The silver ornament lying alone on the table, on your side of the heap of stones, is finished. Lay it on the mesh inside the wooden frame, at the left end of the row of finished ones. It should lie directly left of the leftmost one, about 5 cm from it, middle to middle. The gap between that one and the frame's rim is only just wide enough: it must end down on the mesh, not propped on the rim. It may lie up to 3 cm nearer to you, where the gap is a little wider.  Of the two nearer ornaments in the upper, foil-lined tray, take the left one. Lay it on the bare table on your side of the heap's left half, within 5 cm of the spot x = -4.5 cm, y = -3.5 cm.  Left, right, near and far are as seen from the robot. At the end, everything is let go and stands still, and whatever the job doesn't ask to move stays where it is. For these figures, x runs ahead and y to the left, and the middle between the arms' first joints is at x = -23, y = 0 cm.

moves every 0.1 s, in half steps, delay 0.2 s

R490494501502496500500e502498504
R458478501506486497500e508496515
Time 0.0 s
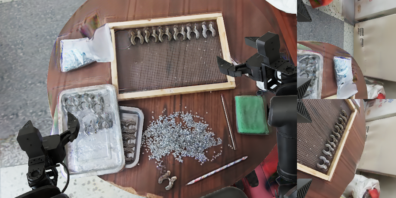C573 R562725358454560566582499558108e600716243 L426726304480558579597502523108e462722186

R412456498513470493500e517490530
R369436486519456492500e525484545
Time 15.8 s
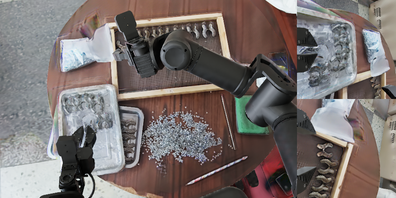C573 R483739365475583550590500544070e573680299 L448751296494569572600500508015e464720171

L500508496498498500493
L500506496e492498495
L500506496e490498495
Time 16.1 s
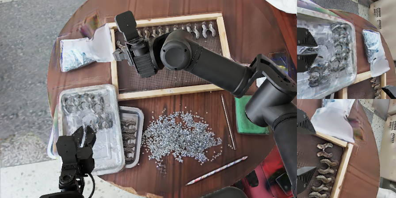C573 R483739365475583550590500544070e573680299 L448751296493569572600500509015e463720171

L500506496
L500506496
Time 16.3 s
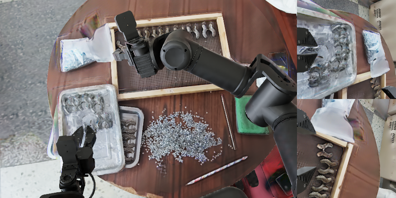C573 R483739365475583550590500544070e573680299 L448751296493569572600500509015e463720171

L500506496
L500506496
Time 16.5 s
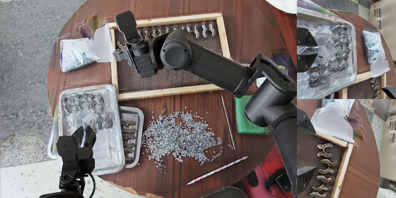C573 R483739365475583550590500544070e573680299 L448751296493569572600500509015e463719171

L500506496
L500506496
L500506498
L500506498
L500506496
L500484496500502500490
L500462496
L521436488500518500490
L546412487506532501490
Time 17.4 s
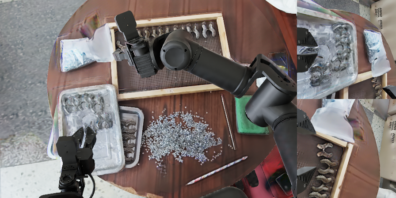C573 R483739365475583550590500544070e573680299 L448751295494571570600500509015e462719171

L561430474508538503490
L578454464508538501490e438470457
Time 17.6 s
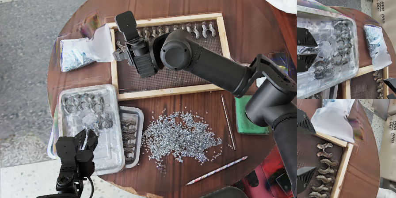C573 R483739365475583550590500544070e573680299 L452746292500572570600499501015e458719172

L588478453504540500490
L584486453504540502490
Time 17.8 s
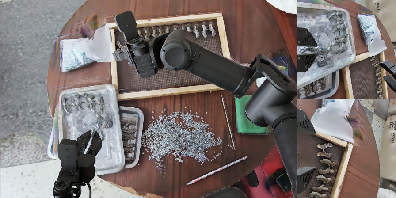C573 R483739365475583550590500544070e573680299 L459741289510571570599499487015e451716169

L594490452504540500490
L598492450504540498490
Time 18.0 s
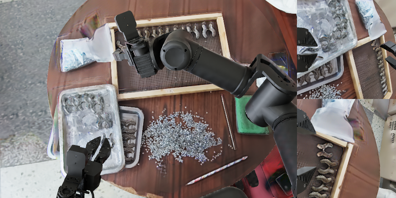C573 R483739365475583550590500544070e573680299 L466740284518571568597500474015e445713164

L598492450504542498490
L596492450502542498490
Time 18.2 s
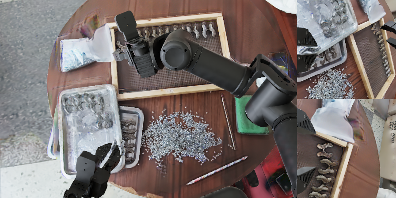C573 R483739365475583550590500544070e573680299 L475740279527571565592500461015e440709160

L596492450502540498490
L598492452504540498490
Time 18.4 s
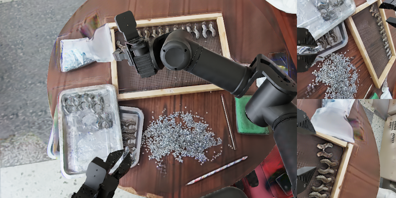C573 R483739365475583550590500544070e573680299 L484741273537571560586500448015e435705158

L596500452504540498490
L592506454504540498490
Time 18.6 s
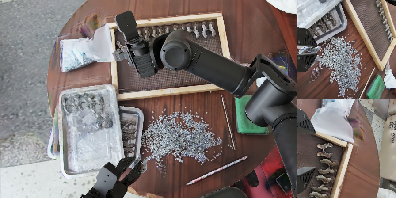C573 R483739365475583550590500544070e573680299 L493742268544571554578499438015e431702159

L577522460504536498490
L566532467504534496490
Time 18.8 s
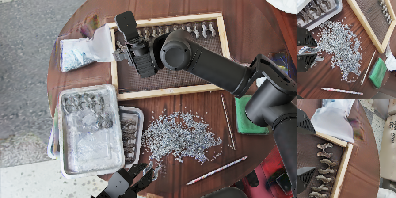C573 R483739365475583550590500544070e573680299 L502743262551571548569499428015e427700161

L547540479502524498490
L531540489502514498490
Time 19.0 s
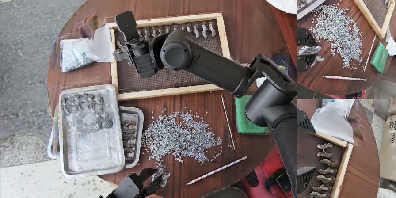C573 R483739365475583550590500544070e573680299 L508746258557571542560500420015e424699164

L521530494502506496490
L517522496
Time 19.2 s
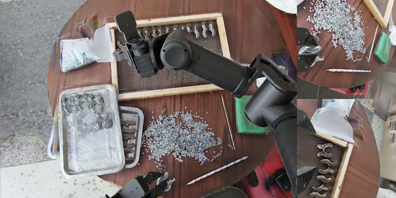C573 R483739365475583550590500544070e573680299 L512753256560571538553500415015e423699166

L512510499
L512502501
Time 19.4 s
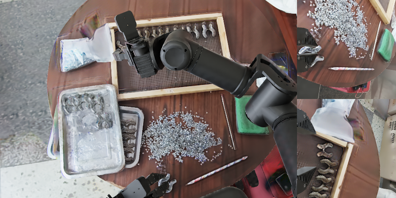C573 R483739365475583550590500544070e573680299 L513756256560571537553500415015e423699166

L508500501
L506500501
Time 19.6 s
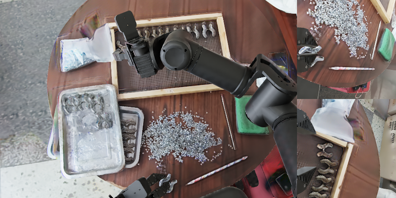C573 R483739365475583550590500544070e573680299 L514756256561570538553500415015e423699165

hold
hold
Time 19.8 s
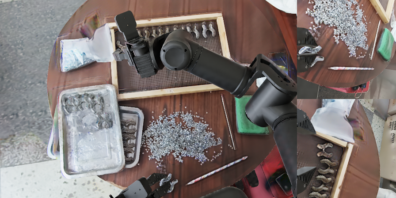C573 R483739365475583550590500544070e573680299 L514756256561569538553500415015e424700165

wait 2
L502500498500502500515
L502498498500502500515
L502498500500500500512
